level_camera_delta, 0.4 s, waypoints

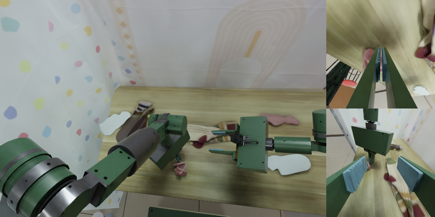R 97 631 179, -86 47 21, 23 0 97, 55. L -35 772 158, 17 97 -15, 68 0 73, 3. Camera 817, -10 89 44, 99 12 0

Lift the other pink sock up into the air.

R500500500500500500499 L489489492500499500542
